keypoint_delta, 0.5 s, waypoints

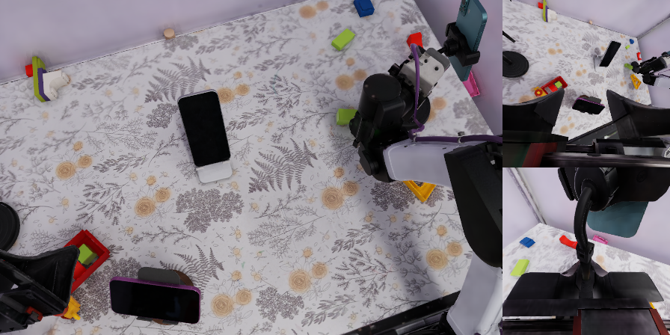R 326 683 420, 72 9 69, 69 -2 -72, 17. L -263 507 62, 9 45 89, 89 -43 12, 89. Camera 772, 0 94 34, 100 0 0

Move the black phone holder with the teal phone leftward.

R497421523496497501476499527 L500500500
